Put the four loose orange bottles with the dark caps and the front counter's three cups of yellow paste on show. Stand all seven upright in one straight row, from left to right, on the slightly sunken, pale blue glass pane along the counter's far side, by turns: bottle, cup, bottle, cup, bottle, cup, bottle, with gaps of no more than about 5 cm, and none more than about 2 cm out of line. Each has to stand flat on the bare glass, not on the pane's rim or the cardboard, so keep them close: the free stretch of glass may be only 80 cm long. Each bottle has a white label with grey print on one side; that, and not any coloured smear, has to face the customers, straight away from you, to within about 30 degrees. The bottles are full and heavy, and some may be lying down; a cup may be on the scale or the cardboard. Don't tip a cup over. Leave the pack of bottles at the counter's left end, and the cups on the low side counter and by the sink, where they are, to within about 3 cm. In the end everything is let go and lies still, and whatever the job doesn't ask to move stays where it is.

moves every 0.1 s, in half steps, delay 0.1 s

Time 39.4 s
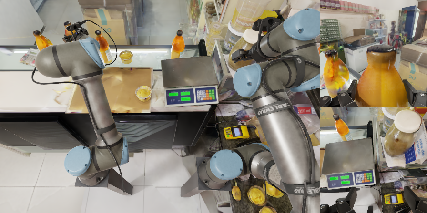C560 R589636381504587550600499495087 L360682495435526572575501567083

L504336499504502501490
L506334501504504501490
L535344501502520500490
L558352503502532500490
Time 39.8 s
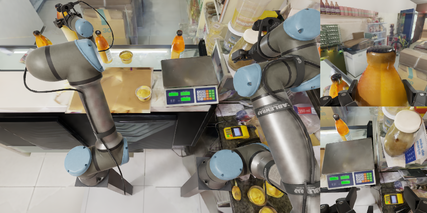C560 R589636381504587550600499495087 L361655496437525574576501565082

L601388504502554500490
L623420504502566502490
L644458504502578502490
L647470503502578502490
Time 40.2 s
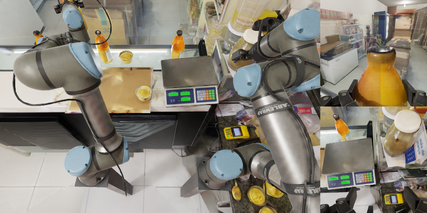C560 R589636381504587550600499495087 L376638497461526588591500541082

L651486500502574500490
L653488498502568500490
L652498496502560500490
L652502496502556502490
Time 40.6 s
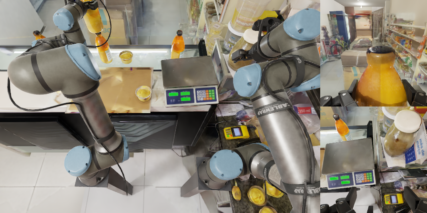C560 R589636381504587550600499495087 L407636497510525596599500489082

L654510496502552502490
L652512494502548500490
L652520494502544500490
L650524495502544500490
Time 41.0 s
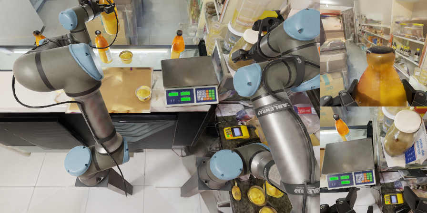C560 R589636381504587550600499495087 L435639497541525588591500458081

L642544494502542502490
L633558494502540500490
L615588493502534500490
L597600495502530500490
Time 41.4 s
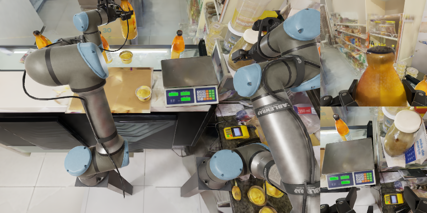C560 R589636381504587550600499495087 L458647496560525576579500438081

L567624497502520502490
L549634498500514500490
L524638499500506500490
L514638497
